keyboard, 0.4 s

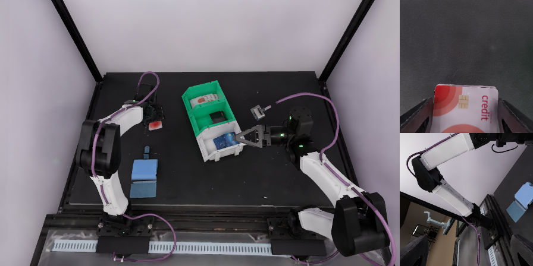R 105 683 389, -100 3 -3, 2 87 49, 69. L -220 891 623, -1 86 50, 98 -10 19, 54. Camera 970, -2 86 51, 100 2 0

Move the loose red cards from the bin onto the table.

L> a44 f8 s34 e2 j2 x2
